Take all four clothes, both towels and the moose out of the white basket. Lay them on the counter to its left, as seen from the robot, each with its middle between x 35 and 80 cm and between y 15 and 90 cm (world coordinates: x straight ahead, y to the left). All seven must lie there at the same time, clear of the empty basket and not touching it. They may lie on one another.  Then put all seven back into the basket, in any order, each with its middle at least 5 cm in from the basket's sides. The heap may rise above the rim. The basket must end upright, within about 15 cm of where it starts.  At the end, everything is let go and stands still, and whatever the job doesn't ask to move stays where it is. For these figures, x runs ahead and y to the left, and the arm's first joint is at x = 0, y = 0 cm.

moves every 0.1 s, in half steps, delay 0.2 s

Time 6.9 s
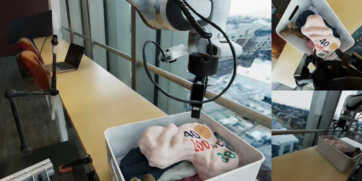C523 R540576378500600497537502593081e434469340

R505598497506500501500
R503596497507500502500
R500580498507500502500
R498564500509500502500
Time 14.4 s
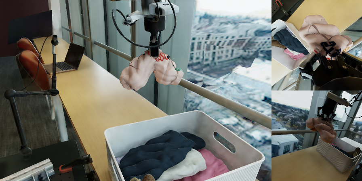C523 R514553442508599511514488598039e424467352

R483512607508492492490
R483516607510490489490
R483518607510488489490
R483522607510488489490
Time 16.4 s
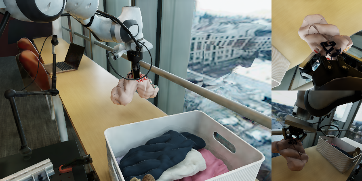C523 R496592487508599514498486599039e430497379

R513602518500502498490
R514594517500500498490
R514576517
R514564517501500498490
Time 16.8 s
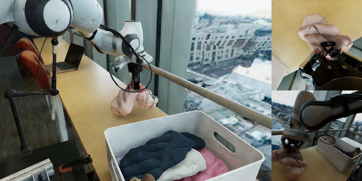C523 R496607487507599511499489599039e432506382

R514552515
R514544513
R511540512
R511536510
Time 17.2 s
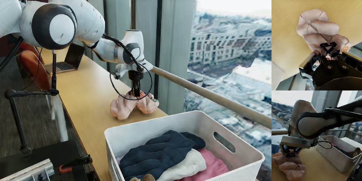C523 R496616488506599510499490599039e433513384

R509534510
R509534510
R510534508
R510534508
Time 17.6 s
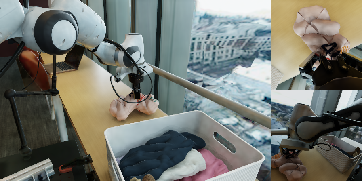C523 R497619488506599510499490600039e433516385

R510532508
R510526508503500497528
R510520508503500497528
R508516506503500497528
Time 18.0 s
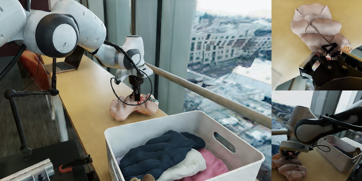C523 R497622488506599510499490600039e433518385

R508514506503500497521
R508514506501500498511
R505514505
R505510505
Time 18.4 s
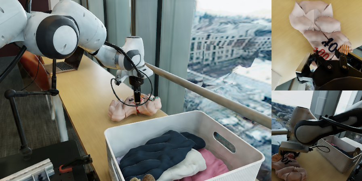C523 R497622489507599510499490599066e433519385

R503506503
hold
hold
hold
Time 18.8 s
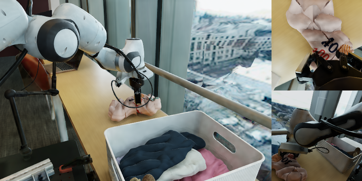C523 R498624489508599511499489599067e433521386

hold
hold
R497500497
R497500497
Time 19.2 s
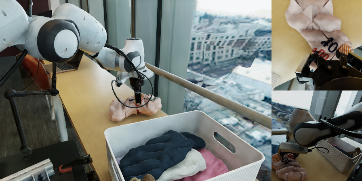C523 R498624490508599511499489599067e433521386

R497500497
R497500497
R497500497
R497500497
R497500497
R497500497
R497500497
R497500497
hold
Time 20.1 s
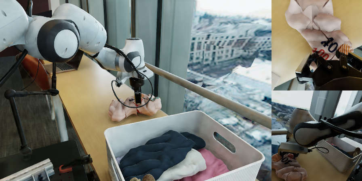C523 R498624490508599511499489599067e433521386

hold
hold
hold
hold
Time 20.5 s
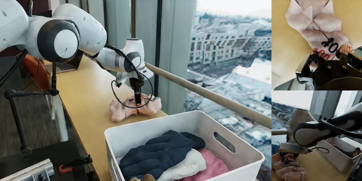C523 R498624489508599511499489599067e433521386

R500448490500504500500
R501400479500510502500
R500356467500514502500
R498330457499516502500
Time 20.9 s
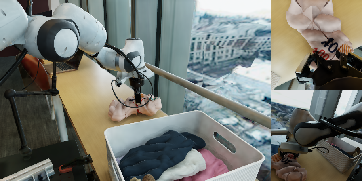C523 R498622489508599511499489599067e433519385

R493328438495516505500
R492334426495516505500
R497354410495516505500
R498370400495514505500
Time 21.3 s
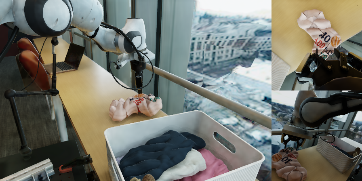C523 R500599486509599511506488599067e431503381

R503392384495516505500
R505406375497516505500
R505430377497522505500
R503448384498526507500
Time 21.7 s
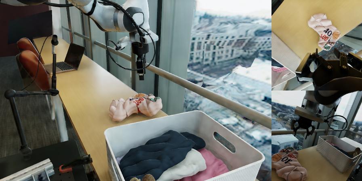C523 R503579473508599509513490599067e428486373

R499462395496530507500
R501474401498530507500
R503480404497530505500
R506484408497530505500
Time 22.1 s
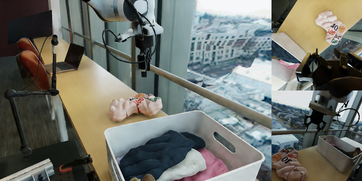C523 R506571456507600507526492596067e425475363

R508486407499526502500
R511486411499524502500
R512488413500522502500
R514486414502520501500
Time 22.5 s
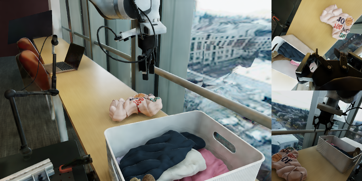C523 R508569440505600504540495592067e423469357

R516488416502520501500
R519486417502520500500
R519486419501520498500
R520486421501518498500
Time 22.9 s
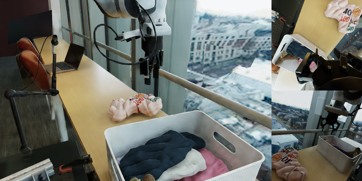C523 R510568425502600502549497587067e421465350

R522486423501518498500
R524486422503518497500
R526486422503520497500
R527486424501520498500
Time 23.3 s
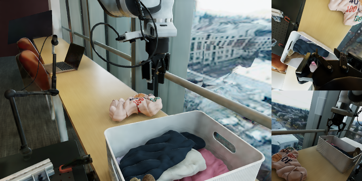C523 R513568410501600500557499582067e419462345

R527486424501520498500
R529486425501518498500
R528486427501518498500
R523486451501512496500
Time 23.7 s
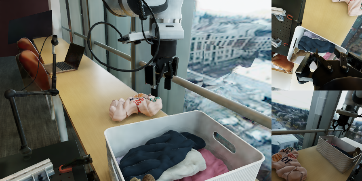C523 R516567396500600500566500575067e418459340

R521486460501512496500
R521486466501510496500
R521486468501510496500
R522486474501508496500
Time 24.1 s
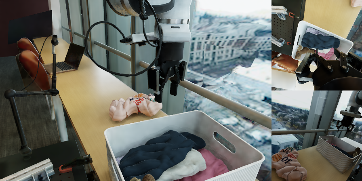C523 R518567385499600500571501570067e417458336

R522486480501506496500
R521488487499506496500
R520488491
R519488493
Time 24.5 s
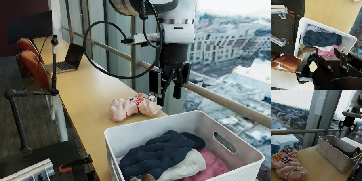C523 R519566379499600500574501567067e417458334

R519488493499504496500
R518486491
R518486491499504496500
R517486496
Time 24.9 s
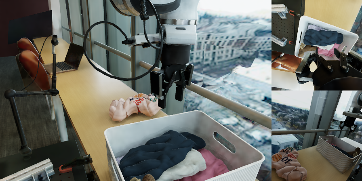C523 R520566376498600500576501565067e417457334

R516486500
R514486507
R515486509
R515486511
